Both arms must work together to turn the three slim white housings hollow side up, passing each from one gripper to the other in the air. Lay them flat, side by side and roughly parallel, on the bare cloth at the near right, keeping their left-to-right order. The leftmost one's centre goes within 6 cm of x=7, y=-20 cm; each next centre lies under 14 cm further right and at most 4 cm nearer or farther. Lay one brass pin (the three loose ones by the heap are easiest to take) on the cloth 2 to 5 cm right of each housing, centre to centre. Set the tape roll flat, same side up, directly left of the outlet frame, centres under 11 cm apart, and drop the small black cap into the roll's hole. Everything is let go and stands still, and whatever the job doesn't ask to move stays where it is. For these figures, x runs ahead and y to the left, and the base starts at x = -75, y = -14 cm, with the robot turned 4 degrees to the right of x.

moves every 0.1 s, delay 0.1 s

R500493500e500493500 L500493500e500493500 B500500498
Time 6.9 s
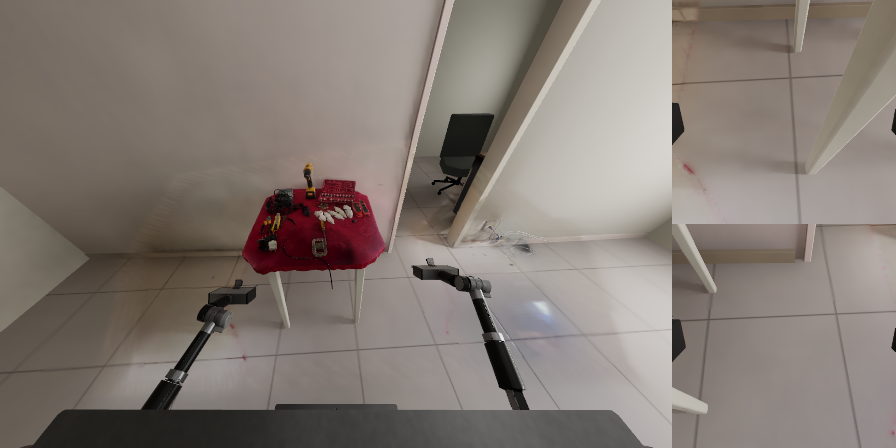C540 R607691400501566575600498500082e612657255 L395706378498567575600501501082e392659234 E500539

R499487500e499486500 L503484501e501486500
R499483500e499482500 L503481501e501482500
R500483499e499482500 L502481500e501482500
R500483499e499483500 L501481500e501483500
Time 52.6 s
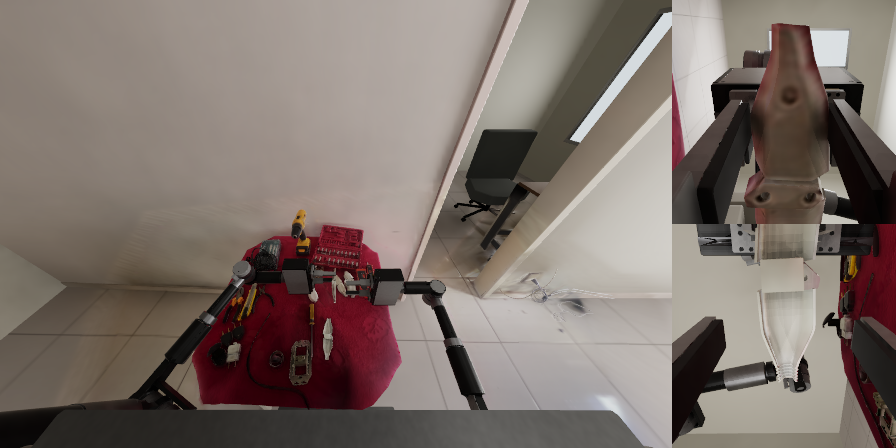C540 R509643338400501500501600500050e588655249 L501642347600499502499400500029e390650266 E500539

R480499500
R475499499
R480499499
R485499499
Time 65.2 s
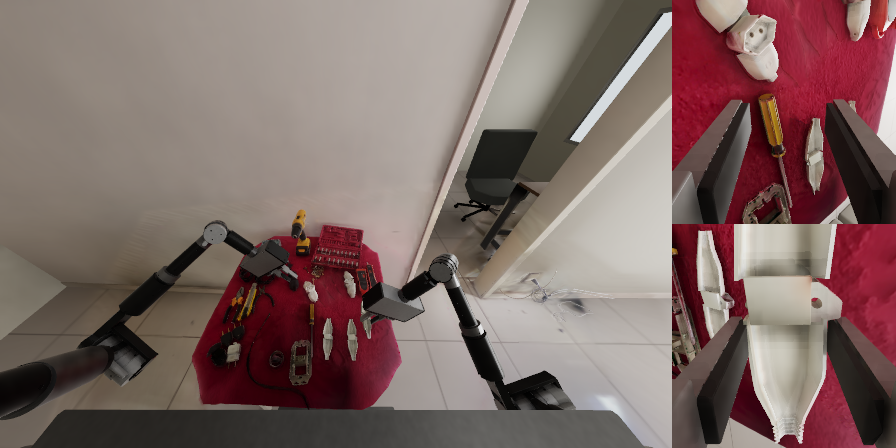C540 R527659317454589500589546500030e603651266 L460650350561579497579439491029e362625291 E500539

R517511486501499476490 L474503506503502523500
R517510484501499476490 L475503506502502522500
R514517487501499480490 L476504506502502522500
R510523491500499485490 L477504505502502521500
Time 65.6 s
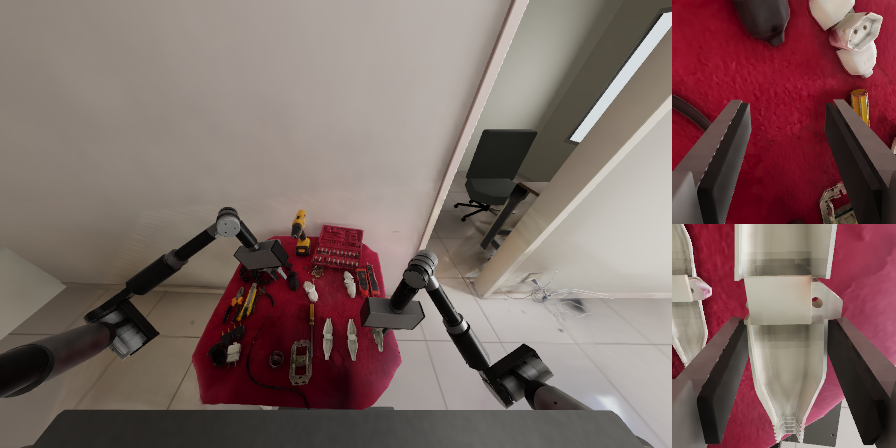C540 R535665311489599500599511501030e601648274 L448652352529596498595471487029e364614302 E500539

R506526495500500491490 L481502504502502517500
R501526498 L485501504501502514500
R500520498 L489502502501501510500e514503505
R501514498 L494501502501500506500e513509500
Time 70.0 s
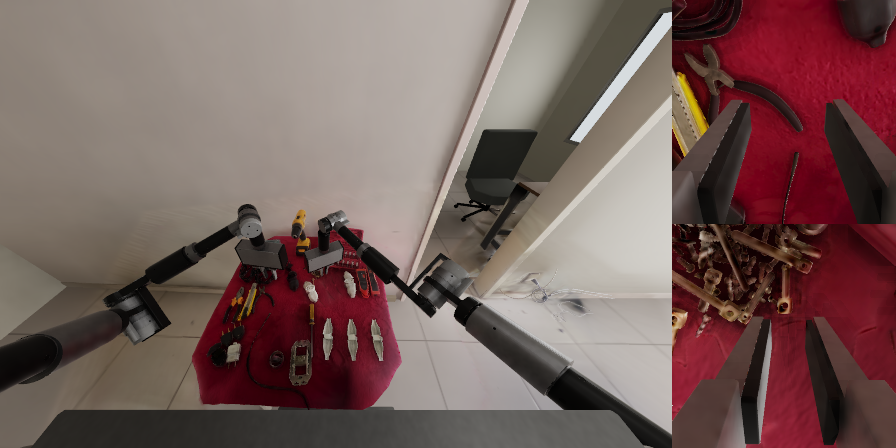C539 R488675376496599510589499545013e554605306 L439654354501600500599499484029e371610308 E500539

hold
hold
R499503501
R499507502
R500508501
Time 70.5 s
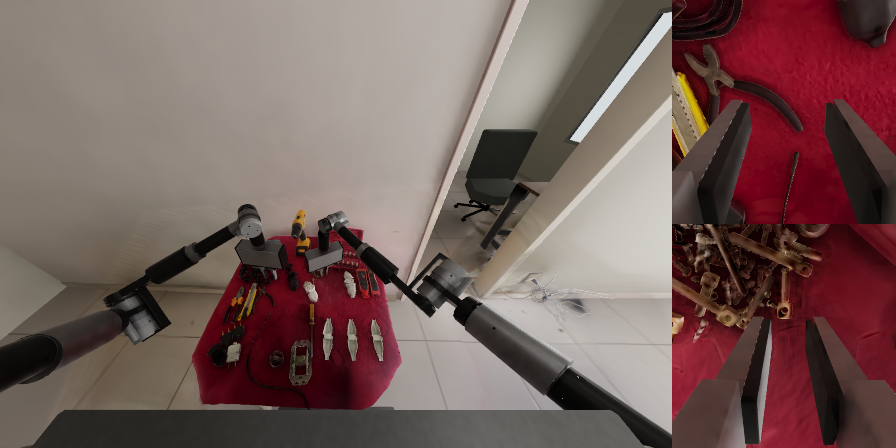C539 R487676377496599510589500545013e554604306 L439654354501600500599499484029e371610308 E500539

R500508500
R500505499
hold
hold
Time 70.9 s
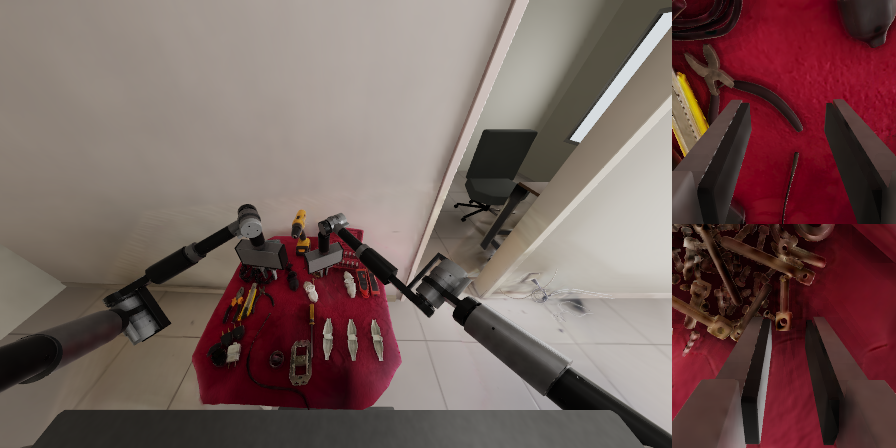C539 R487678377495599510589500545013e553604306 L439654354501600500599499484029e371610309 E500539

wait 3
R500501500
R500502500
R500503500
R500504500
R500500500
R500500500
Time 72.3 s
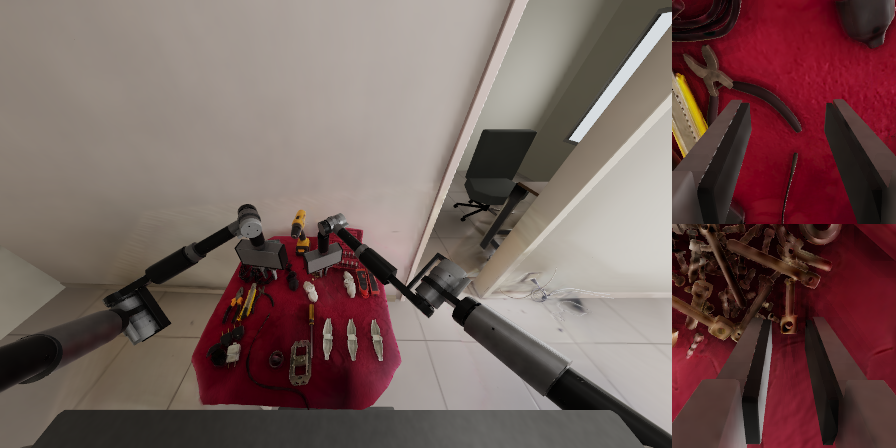C540 R486678377495599510589500545013e553604306 L439654354501600500599499484029e371610308 E500539

hold
hold
R500500500500500500487
R500499500501500500487
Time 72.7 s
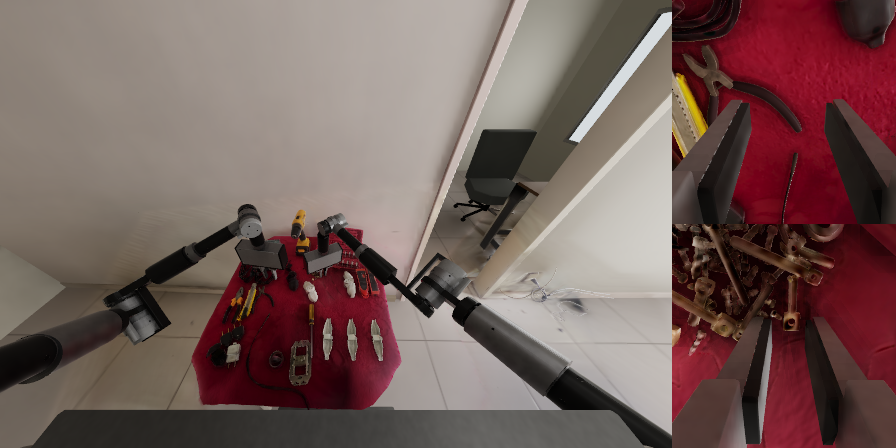C540 R486678377495599510589500545009e553604306 L439654354501600500599499484029e371610308 E500539

R500499500
R499500500
hold
hold
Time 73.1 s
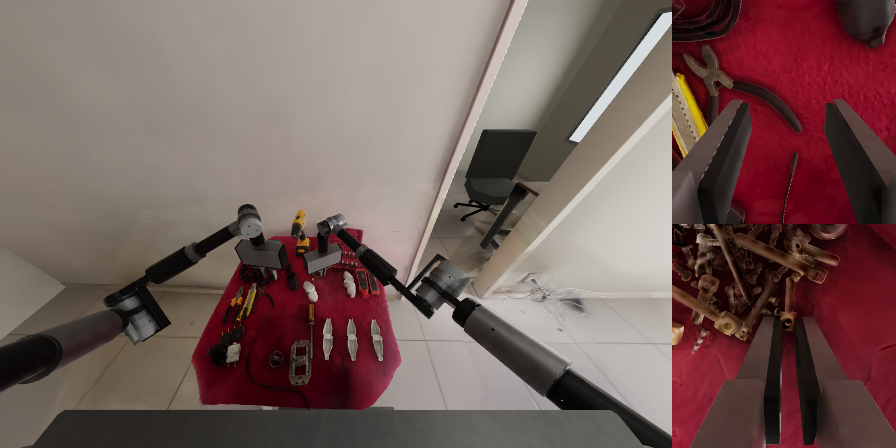C540 R486678377495599510589500545005e553605305 L439654354501600500599499484029e371610308 E500539

hold
R500493499
R500486498
R501473495
R503463492 Le505507497
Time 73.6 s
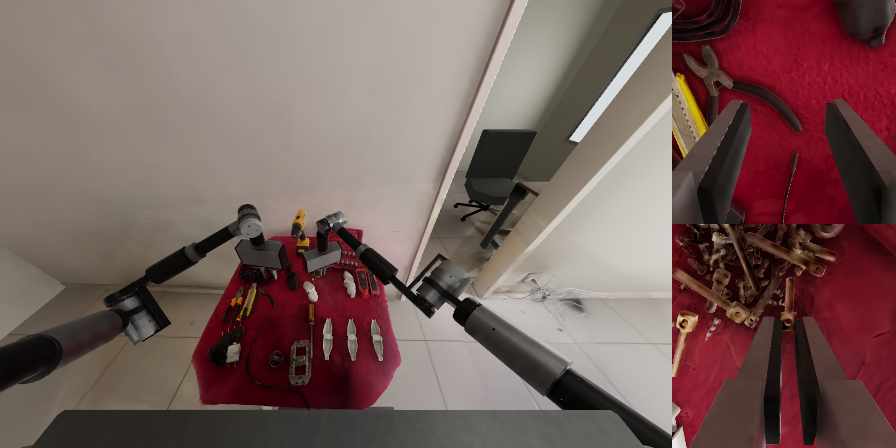C540 R486674375495599510589500546005e555606306 L439654354501600500599499484029e371610308 E500539

R518470478500504500496 Le506508496
R532480464500508500496
R539492458501508500496e534548479 L506501502500499500500
R542499457501508500496e533547474 L511502504500498500500
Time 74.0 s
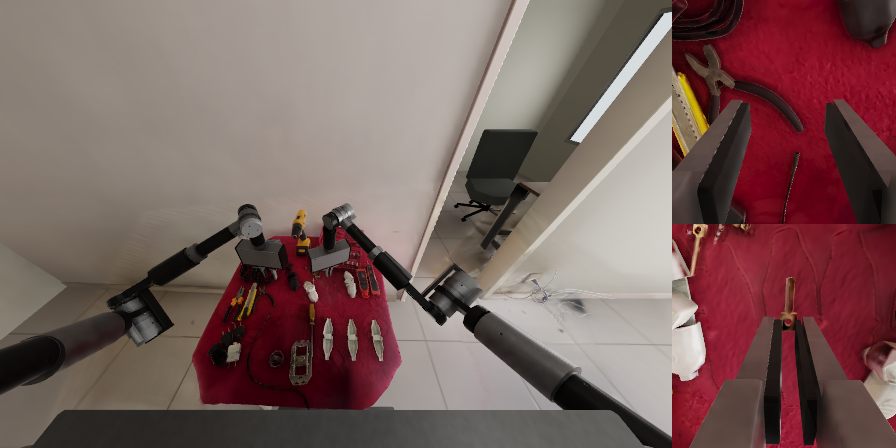C540 R496662364497599511592499539005e565615304 L439654355501600500599499485029e373612308 E500539

R543501454499509501496 L522504506500495500500
R543500454500509501496 L531506509500493500500e537511504
R544500454500510500496 L543508512500492500500e549511505
R544500454500509500496 L552511513500490499500
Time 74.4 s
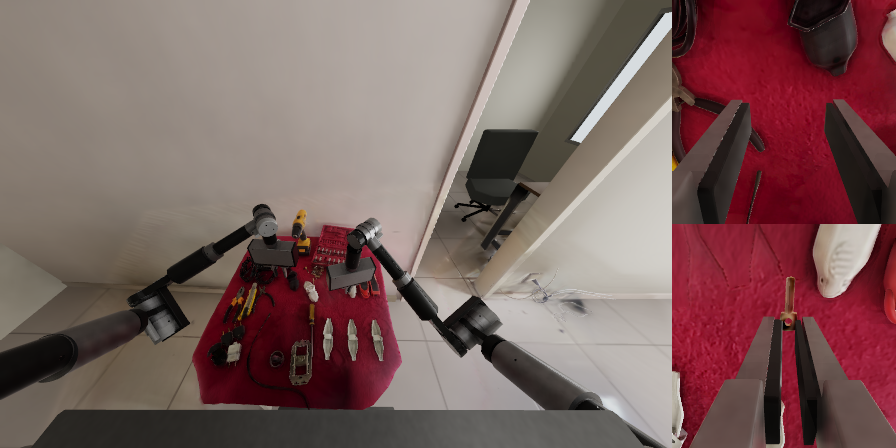C539 R515661344498599511597499525005e579633293 L450656359500600501600500493029e384613311 E500539

R543500455500509500496 L554511514500490500500
R543500455500509500496 L552510514499490500500
R542500456500509500496 L538515513499493500500e544501499
R542500456500509500496 L524520512500495500500e532504496
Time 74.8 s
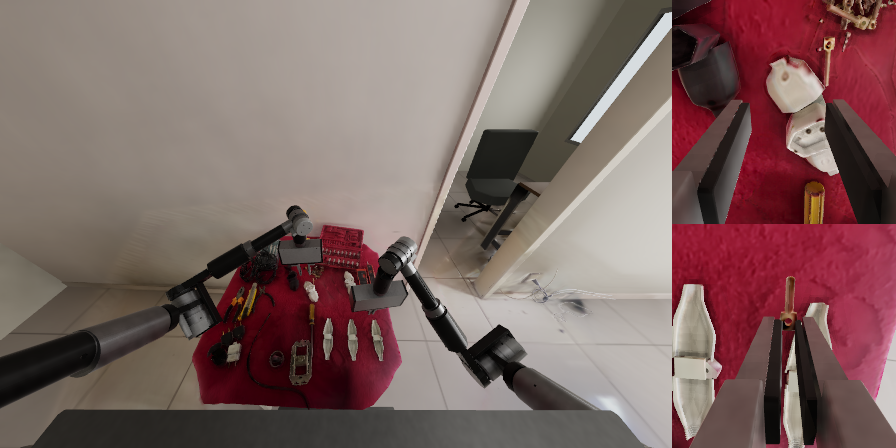C539 R531661326499599511599499514005e590643282 L470662364501600500600499508029e402613314 E500539

R534506464500507500496 L514518507
R526513473500505500496 L503514504
R514515486500503500496 L501507501
R504516495 L500502498
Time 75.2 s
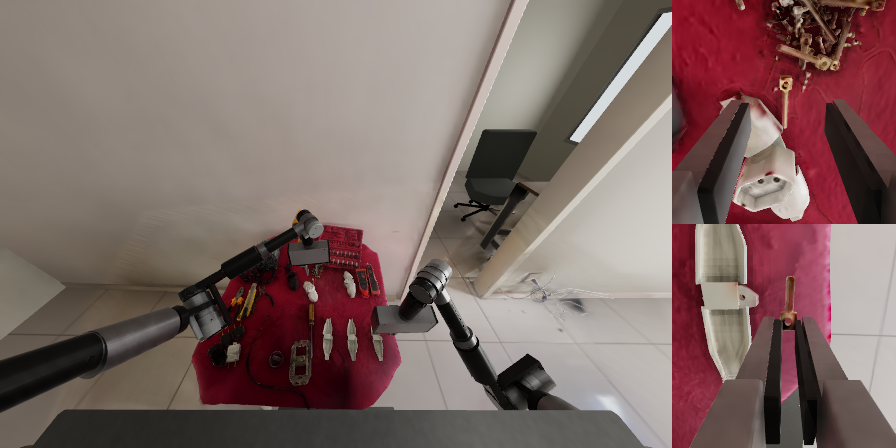C539 R547664310501599511600499502005e601650269 L476669369501600501599499513029e410613313 E500539

R501509498
R501502499
hold
hold
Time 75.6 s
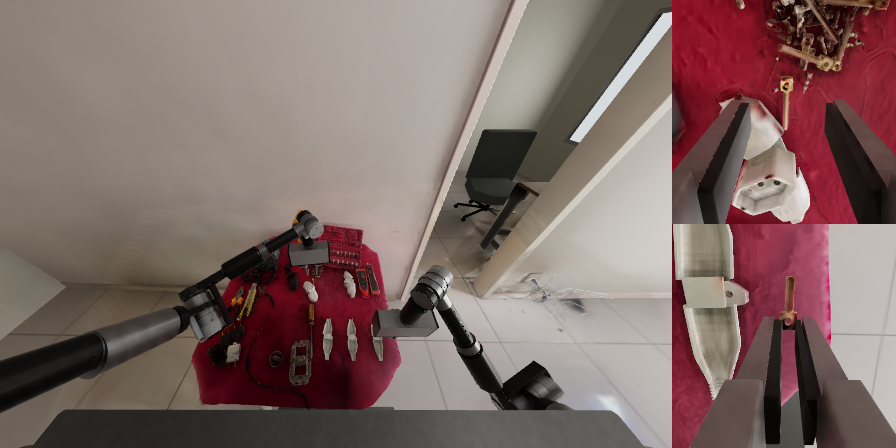C539 R547667309500599511600500501005e603651266 L476669369501600501599499513029e410614313 E500539

hold
hold
hold
R500506499 L500505500500500500483
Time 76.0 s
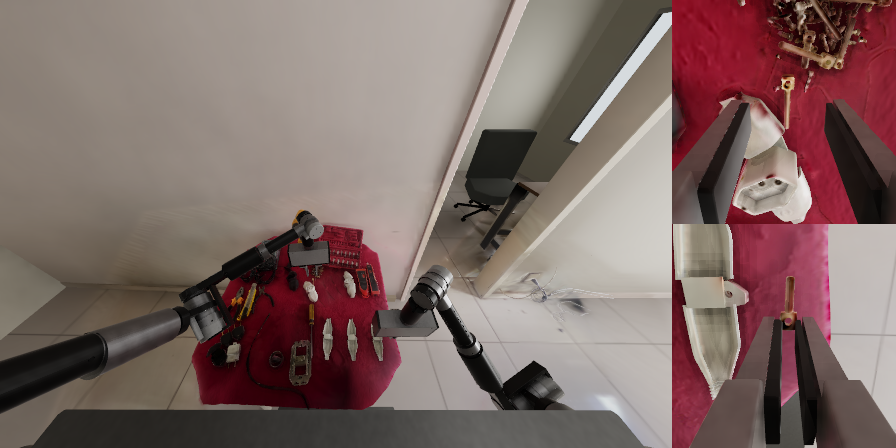C539 R547667309500599511600499501005e603651266 L476669369501600501599499512029e411614313 E500539

R500512498 L499510501500500500483
R500515497 L499512501499501500495
R500516498 L499514500
R500514498 L499513500
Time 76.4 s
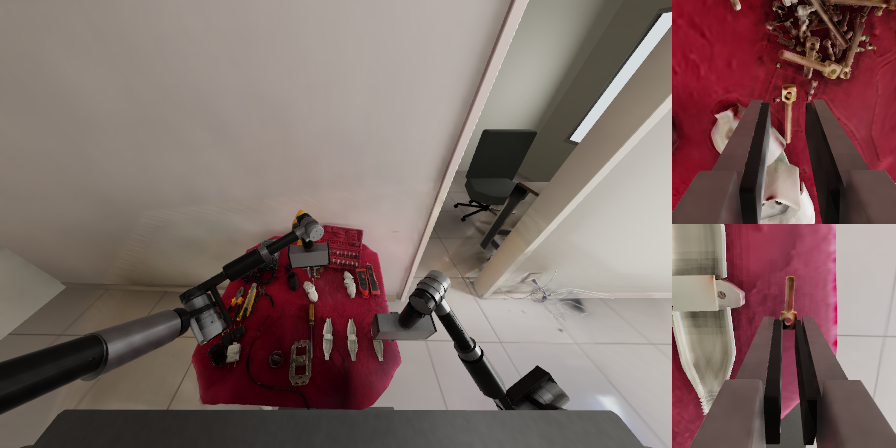C539 R547671309500599512600500501005e605652263 L476673369501600501599499512013e411615312 E500539

R501512498 L500512500
R501511499 L500510500
R500511499 L500509499
R500506500500500500514 L500505499e503505496
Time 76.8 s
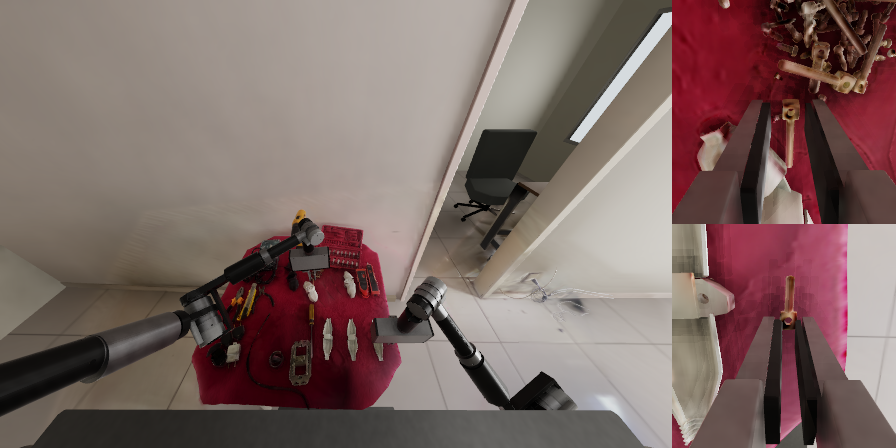C539 R547677309500599512600500501005e607653260 L476678369501600500599499512013e411616311 E500539

R501502500500500500506 Le503504496
hold
hold
hold
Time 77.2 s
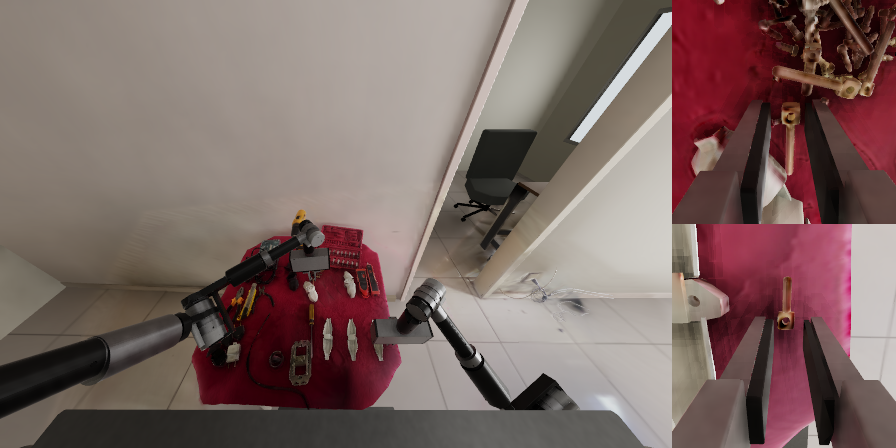C539 R547678309500599512600500501011e608653259 L476679369501600500599499511013e412618310 E500539

hold
L500501500
hold
L500502500
L500503500
L500503500
L500500500
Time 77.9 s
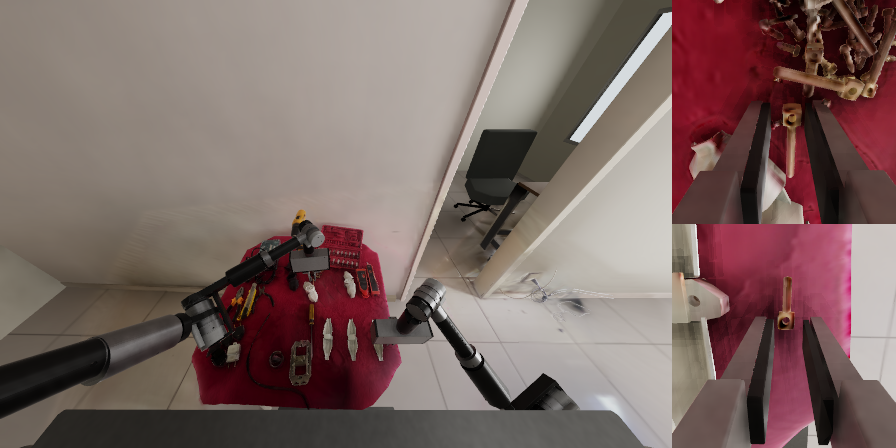C539 R547678309500599512600500501011e608653259 L476680369501600500599499512013e412618310 E500539

L500500500
hold
hold
L500501500500500500487
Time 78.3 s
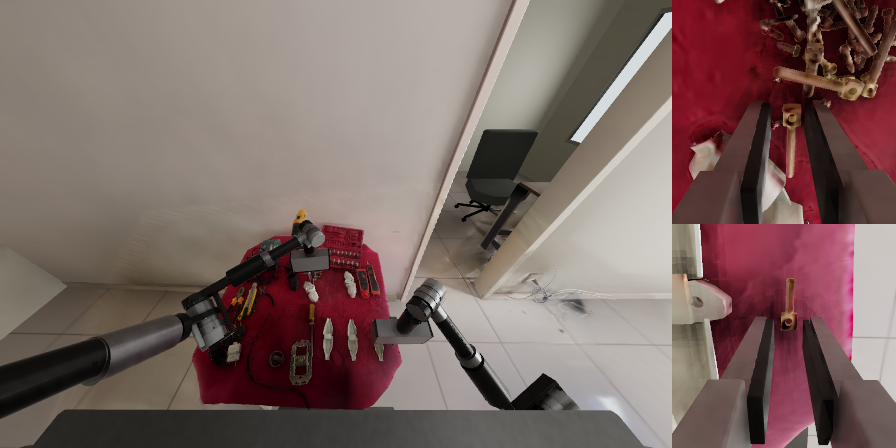C539 R547678309500599512600500501011e608653259 L476680369501600500599499511013e412618310 E500539

L500501500501500500487
L501501500501500500495
L500501500500500500495
L500501500500500500495
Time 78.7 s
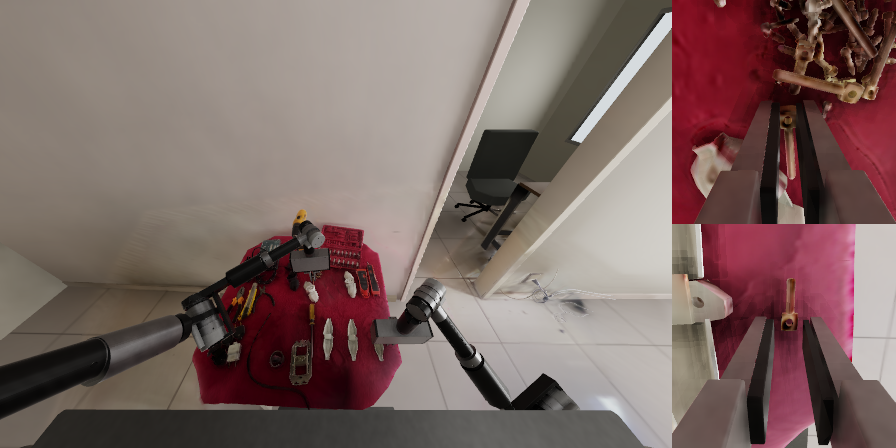C539 R547678309500599512600500501011e607653259 L476680370501600501599499511006e412618310 E500539

hold
R500493500 L500494498
R500487500 L500487497
R501477502 L501474495
R504468505 L501464492
R516469519 L511469475500501500495
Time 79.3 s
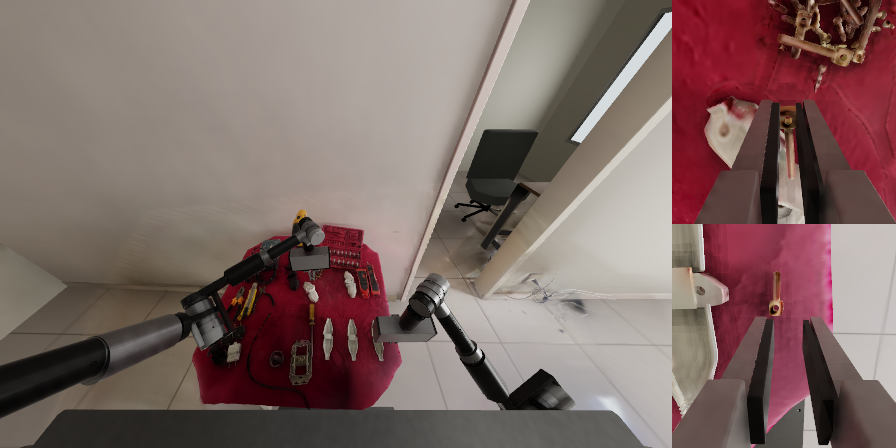C540 R549674308501599511600498501011e606652261 L476675367500600500599500511006e411617310 E500539

R527471532 L521478458500502500495
R534472537500501500540 L527489449500503499495
R536473538499501500540 L529496445500504499495
R535474538500501500523 L529498444500504500495
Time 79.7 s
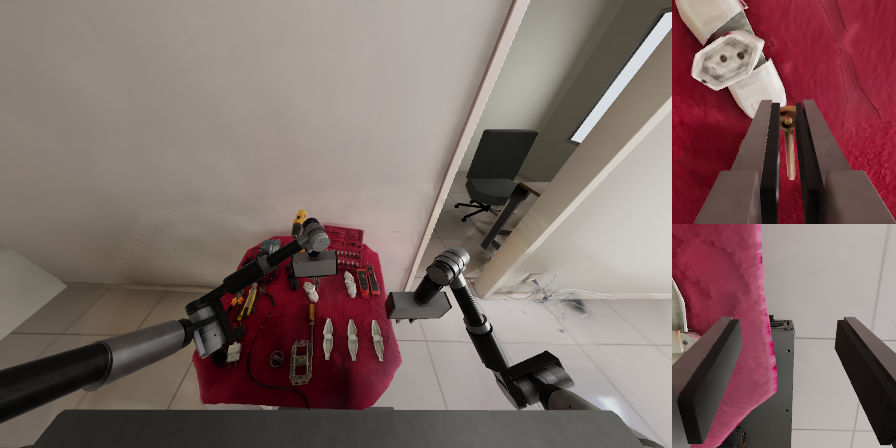C540 R560659321500599510600499502044e609646274 L484664349500600501600500508006e415622306 E500539

R534474537500501500509 L529497444500503500495e526522474
R530478531 L529498444499503500495e529521472
R524482524 L529499444499503499495
R516488516 L523505456500503499495
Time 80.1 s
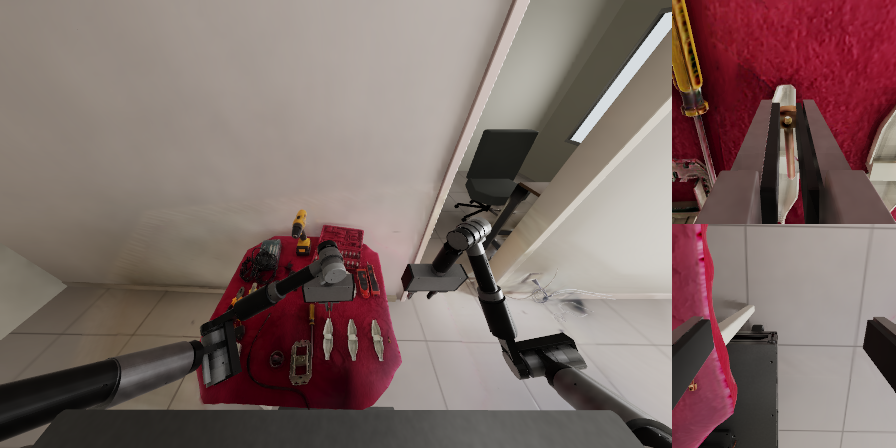C540 R573649335500600510600499501059e616639285 L496663325500600500600500504006e425630297 E500539

R510492511 L518513466
R505496506 L509515482e508512482
R501499502 L503515494e503511485
L501509498
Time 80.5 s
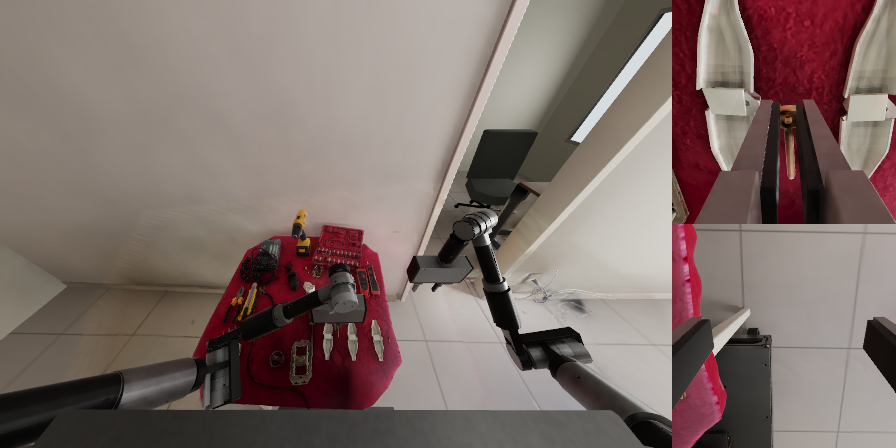C540 R577647339501600510600499501059e618637288 L503667314500600501600500502006e429634290 E500539

L500502499
hold
hold
L501505502
L502511503
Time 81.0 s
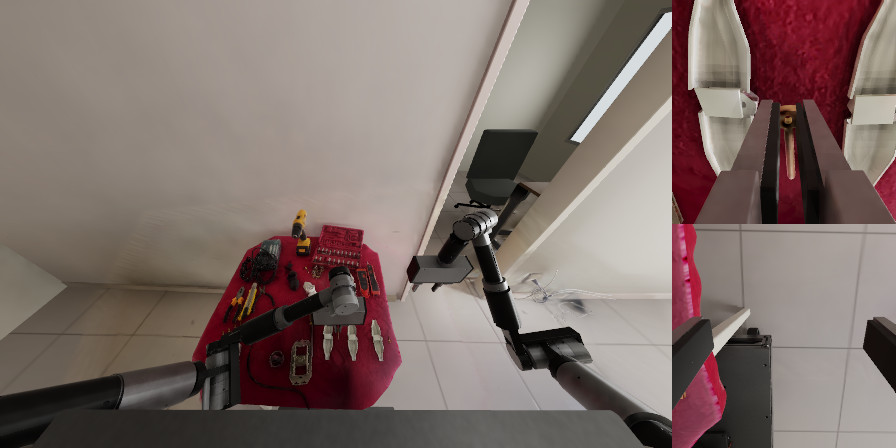C540 R577647339501600510600499501059e618637288 L503669314500600501600499502006e429636288 E500539

L502514503
L503516504
L501515503e504507488
L500513500e504508486
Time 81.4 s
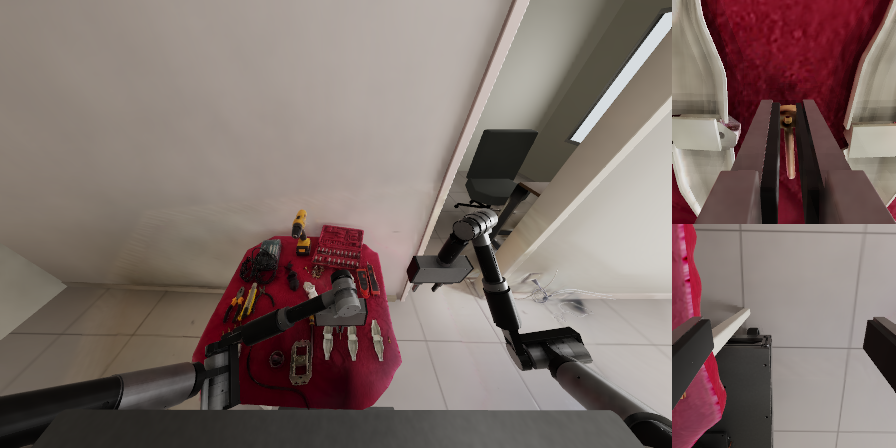C540 R577647339501600510600499501059e618637288 L504675315501600501600499502006e429637287 E500539

L501512497
L500510499
L500506500500501500514
L500502500500501500506e505503492
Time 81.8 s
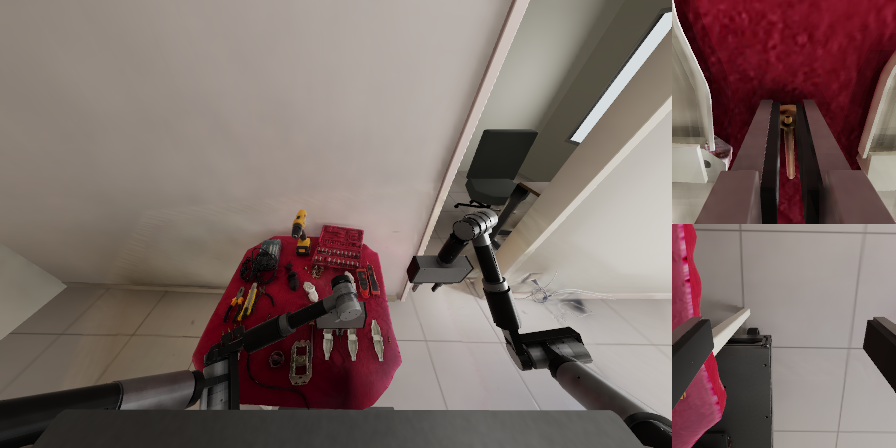C540 R577647339501600510600499501059e618637288 L505680315501600501600499501010e429639284 E500539

Le506503492
hold
hold
hold
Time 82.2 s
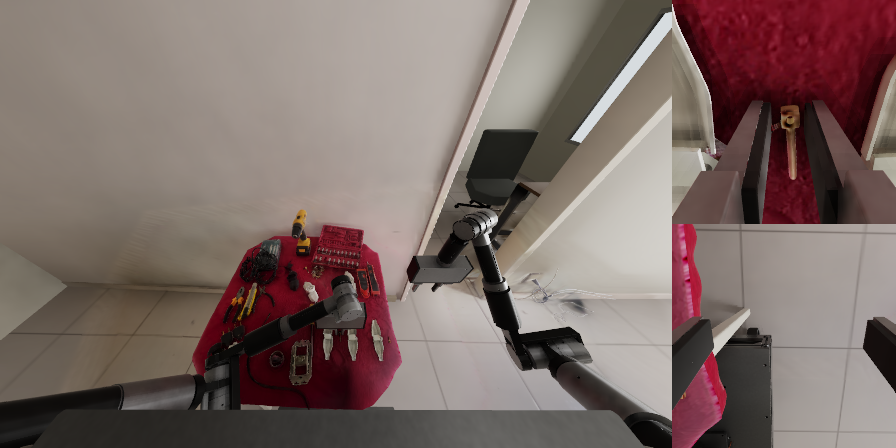C540 R577647339501600510600499501059e618637288 L504680315501600501600499501012e430640282 E500539

L500492500
L500485500
L497473507
L494463513
L485468529500508501516
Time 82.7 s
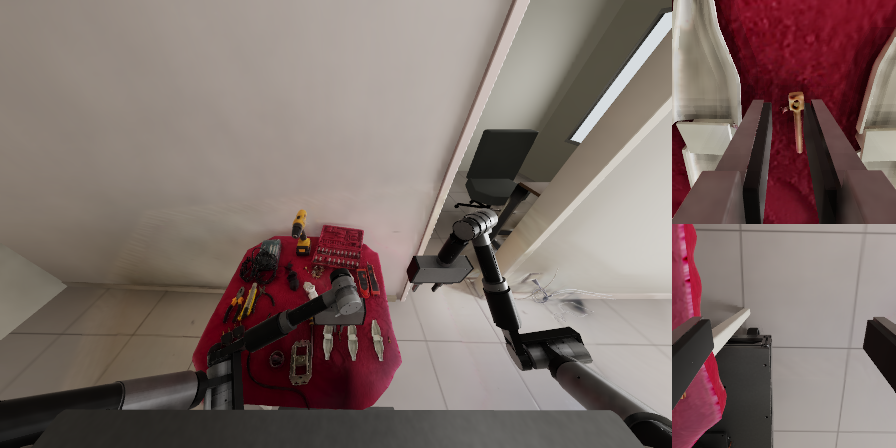C540 R577647339501600510600499501059e618637288 L503672317500600500600500501012e431637285 E500539

L477476543500517502516
L477487540500527503500
L481496532500534504500
L482498531500536504500
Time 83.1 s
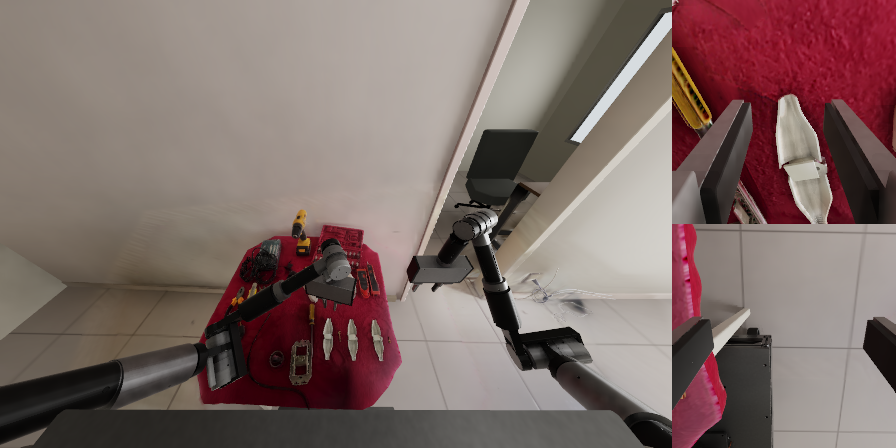C540 R577647339501600510600499501059e618637288 L495664331498600499595502467028e426628298 E500539

L482498531499536504500
L482498531500536505500e489481519
L482498531500536505500e491484514
L484499529499536504500
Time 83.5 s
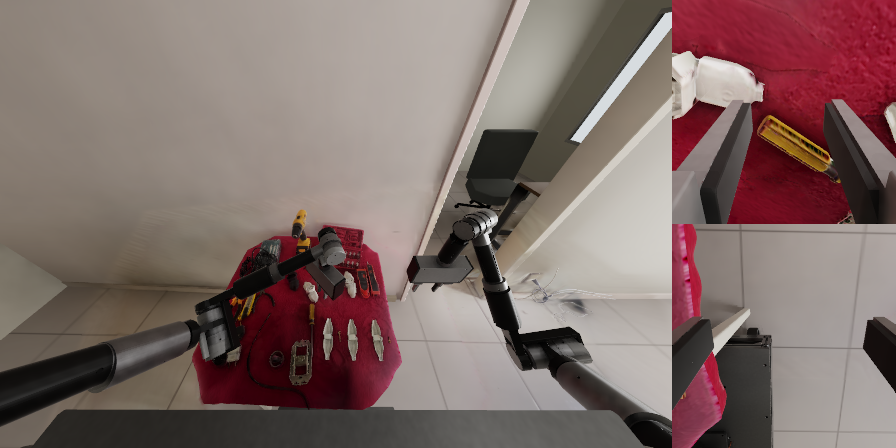C540 R577647339501600510600499501059e618637288 L487663344491600501561506421028e419619308 E500539

L483499529499536504500
L481498530500536505500e490489509
L481499530500536505500e493495504
L484500528499536504500
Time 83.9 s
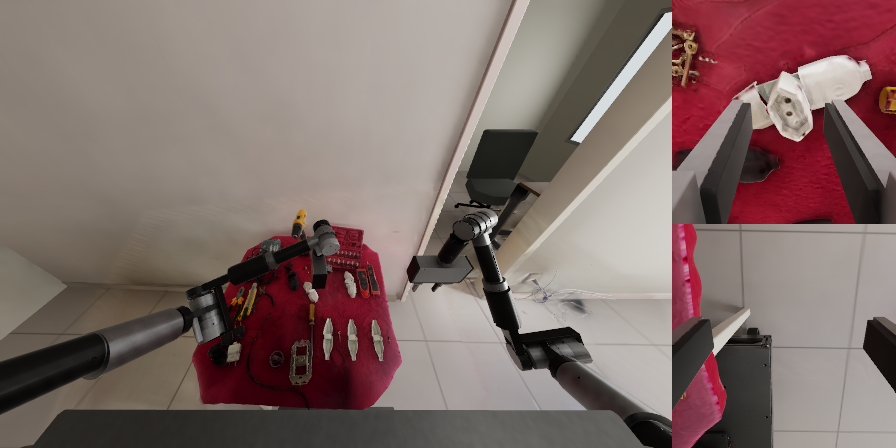C540 R577647339501600510600499501059e618637288 L479663357487599507507507401028e414612313 E500539

L483499529499536504500
L483499529499536505500e489494504
L482499530500536505500e491500500
L484500527499535504500
